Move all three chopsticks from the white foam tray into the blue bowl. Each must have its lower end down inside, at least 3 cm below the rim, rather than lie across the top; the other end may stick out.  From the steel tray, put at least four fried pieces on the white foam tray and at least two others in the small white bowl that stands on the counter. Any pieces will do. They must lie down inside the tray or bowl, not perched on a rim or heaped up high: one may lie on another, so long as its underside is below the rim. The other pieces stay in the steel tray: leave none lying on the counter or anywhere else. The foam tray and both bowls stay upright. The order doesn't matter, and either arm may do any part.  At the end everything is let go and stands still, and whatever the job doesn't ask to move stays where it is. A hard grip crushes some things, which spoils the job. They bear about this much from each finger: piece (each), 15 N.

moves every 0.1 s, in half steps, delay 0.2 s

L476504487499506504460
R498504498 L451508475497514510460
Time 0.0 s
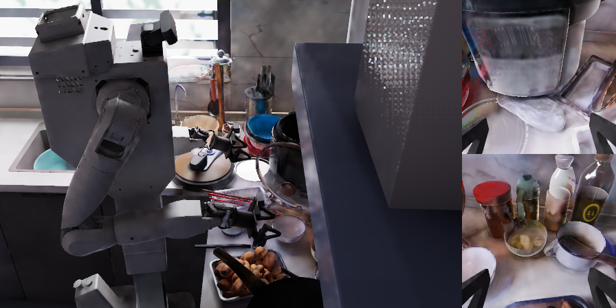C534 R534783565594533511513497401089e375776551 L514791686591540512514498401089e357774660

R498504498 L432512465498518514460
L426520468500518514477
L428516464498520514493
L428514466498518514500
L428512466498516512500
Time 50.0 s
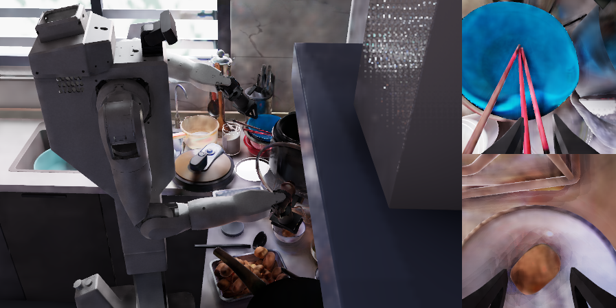C534 R552828608525591533581499441057e431783577 L523780738554582520552486415025e393719764

hold
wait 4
R502492500
R502484500
R498460498
R497440496
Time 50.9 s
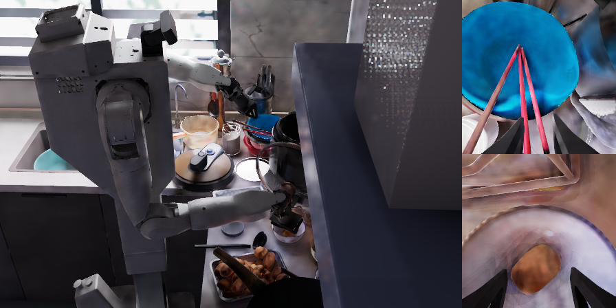C534 R552827608525591533580500440057e431783576 L523780738554582520552486415025e393719764

R487422474496500497488
R476420450496502499488
R469448431494504499493
R461484426494506501500e460506481
R455502429495506505500e454504496
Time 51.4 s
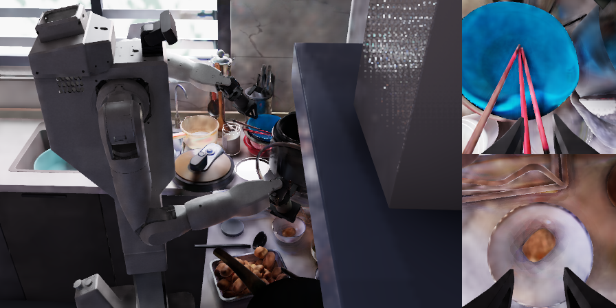C534 R548810603525591533580500440045e430784570 L523780738554582520552486415025e393719764

R468502467
R469496478500500502500
R468492455498504502500
R460490438498506502500e461502493
R472502452496504501500e471500508
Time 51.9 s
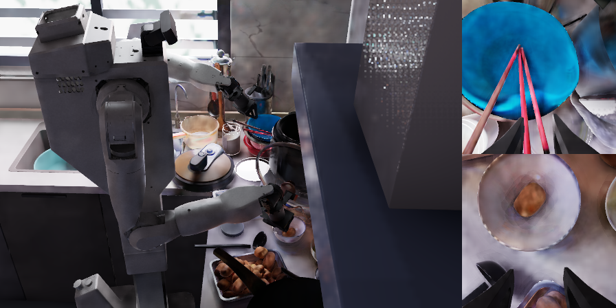C534 R540809590524593530577500436045e423785565 L523780738554582520552486415025e393719764

R471500462496502501500
R462494469500502502500
R459490444498504502500
R472500456
R471500458498502502500e478498501
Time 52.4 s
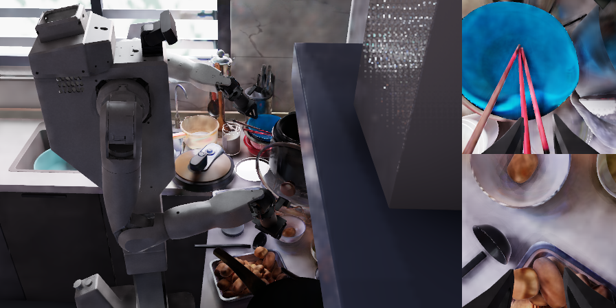C534 R532807577524593526574500433045e415785563 L523780738554582520552486415025e393719764

R466494453498504502500e473498504
R459490444498506502500
R468500467
R473502460497502504500
R473500458498502502500
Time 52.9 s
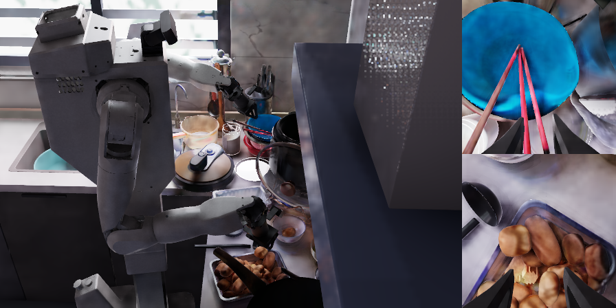C534 R524807565523594523571500429045e408785561 L523780738554582520552486415025e393719764

R472498456498504502500e476498495
R471504460e478498497
R479504477
R487510488498500502500
R495516495
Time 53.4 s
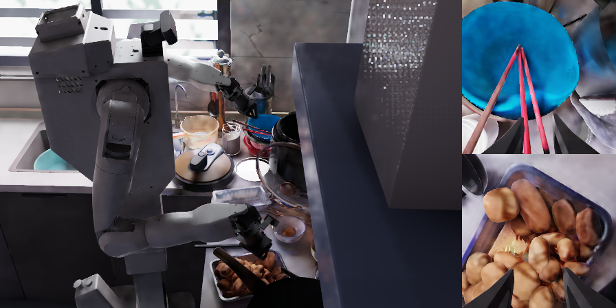C534 R519807554523595521569499427045e404784557 L523780738554582520552486415025e393719764

R497518496
R496520497
R494518497
R496512497
R496512497
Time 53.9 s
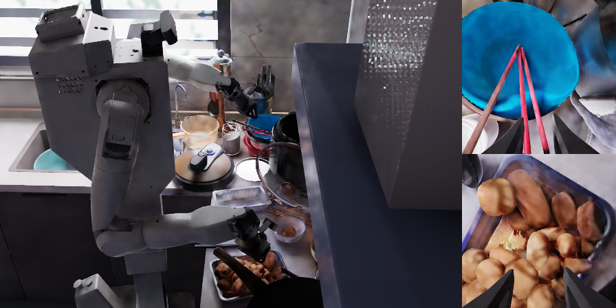C534 R518810553522595520569499427045e402784558 L523780738554582520552486415025e393719764

R496516497
R496514499
R496508499
hold
hold
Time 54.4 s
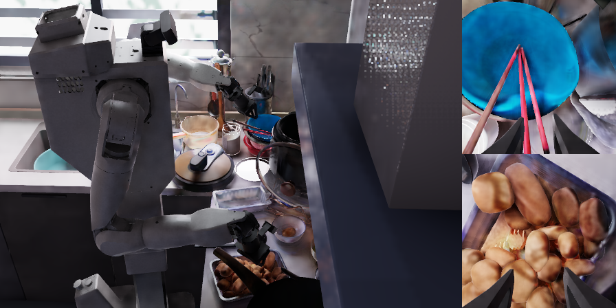C534 R517812552522595520569499427045e401784558 L523780738554582520552486415025e393719764

hold
R498508502
R498514502
R497512504
R500512502
R502514502
R499516504
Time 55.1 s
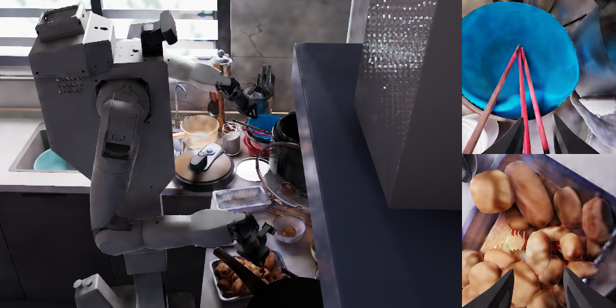C534 R517814552522595520569499427045e401784559 L523780738554582520552486415025e393719764

R499514504e495500491
R501514504502502500500e497500490
R500516502
R502516500
R501514504
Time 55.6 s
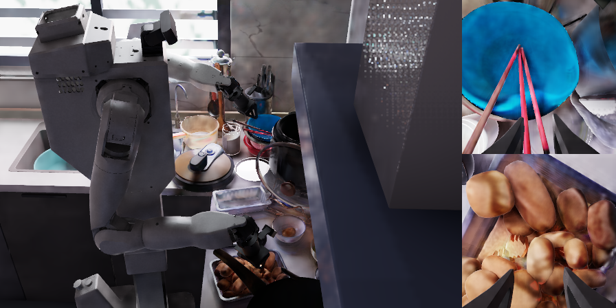C534 R518818553522595521568500427045e400784559 L523780738554582520552486415025e393719764

R501514504
R503514504
R503516506
R503516506
R501516504e501500494
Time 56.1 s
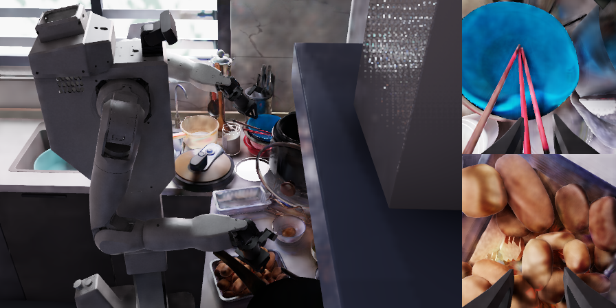C534 R518821553522595520568500426045e400784560 L523780738554582520552486415025e393719764

R502516502e501500492
R502512502
R502504500498500502481
R502502500498500500481
R500502498498500500491
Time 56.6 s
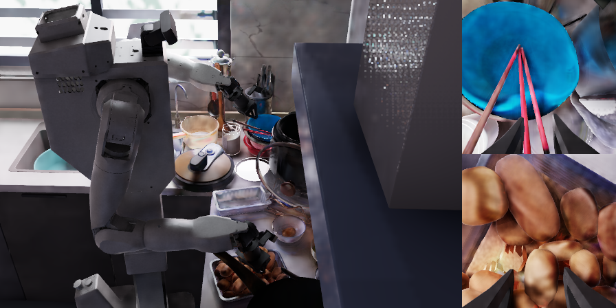C534 R519824555522595521568500427040e400784560 L523780738554582520552486415025e393719764

hold
hold
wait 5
R500492500
R502482500
R504470501
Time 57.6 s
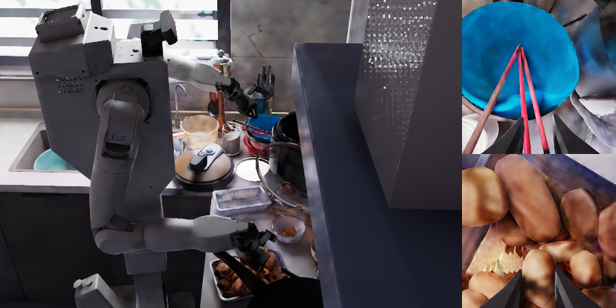C534 R519824555522595520568500427028e401784560 L523780738554582520552486415025e393719764

R508460501
R525442526502498498500
R538428547503496496500
R548444565505494495500
R548470561505492493500e546504536
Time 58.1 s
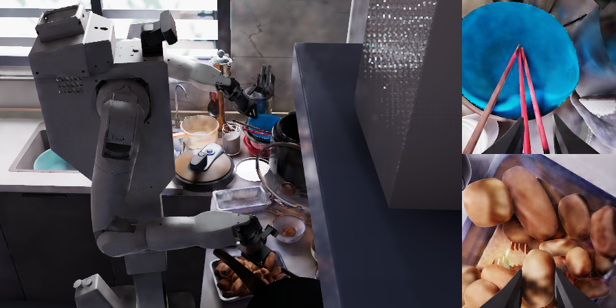C534 R520817557520596520568500427028e403784558 L523780738554582520552486415025e393719764

R542490560507492495500e538502545
R539496568508492497500
R539494572506492497500
R540494564504492497500
R544492562507492495500
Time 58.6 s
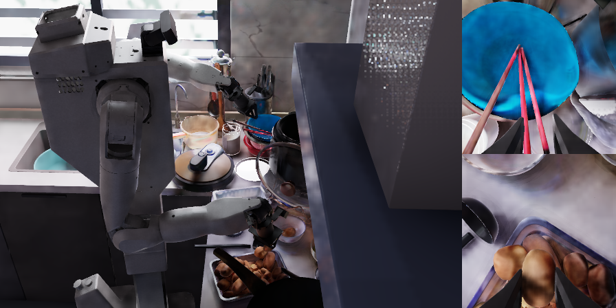C534 R531812572523594524573500432028e413785564 L523780738554582520552486415025e393719764

R544496566507492495500
R540494566506492497500
R537496568506492497500
R536498559506494497500
R530500550506494499500e529498508
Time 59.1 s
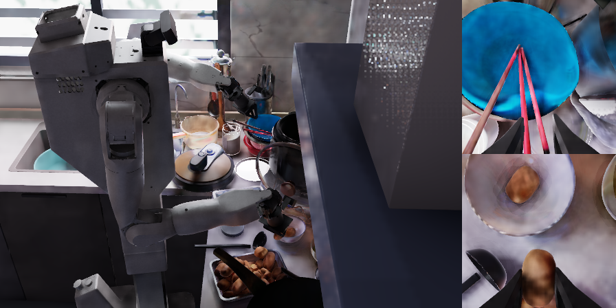C534 R541812587524593528577499437028e422785570 L523780738554582520552486415025e393719764

R524500544504494499500e524498499
R517498526
R514502514
R510506515
R508508517504498501500
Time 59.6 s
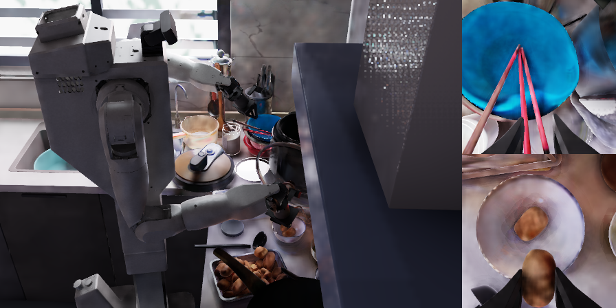C534 R547813597524592531580499440028e428784574 L523780738554582520552486415025e393719764

R508504517
R508504517
R506500513
R506500515e505500495
R506502515e505500495
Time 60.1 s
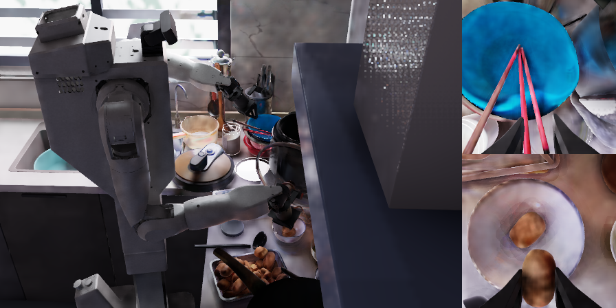C534 R549815599524592531580500440028e429783575 L523780738554582520552486415025e393719764

R504502513
R504498503
R502496502
R502496502
R500496502
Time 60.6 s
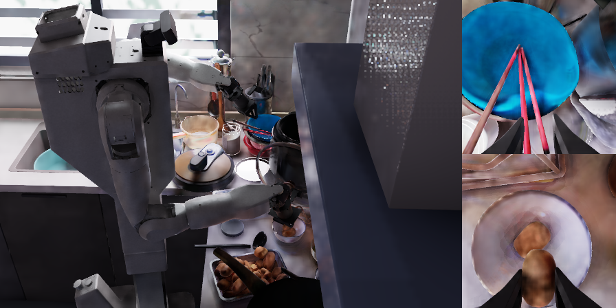C534 R549816602524592533581500441028e430783575 L523780738554582520552486415025e393719764

R500496502
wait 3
R504510503
R505520505
R505520505500500498500
R501518506
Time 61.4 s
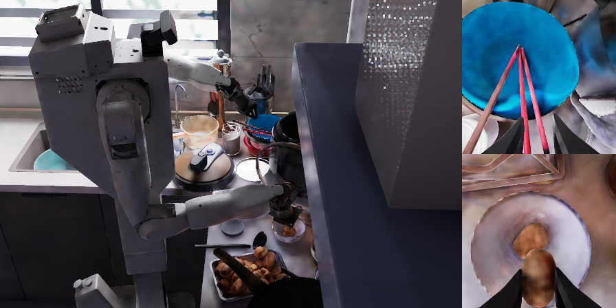C534 R550817602524591533580500440028e430783575 L523780738554582520552486415025e393719764

R499516508
R499518506
R499518504e499502492
R499512504e499502490
R498512500
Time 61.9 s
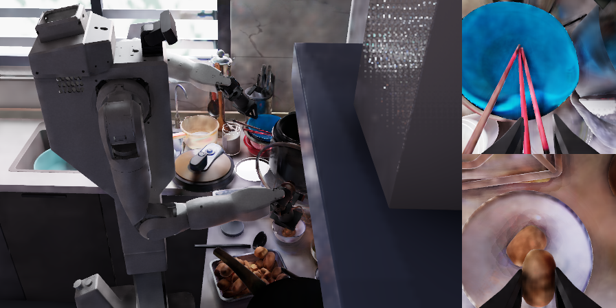C534 R551820603525591533580499440028e430783576 L523780738554582520552486415025e393719764

R499514496
R498510500500500500511
R498506500500500500511
R498502500500500500507
hold
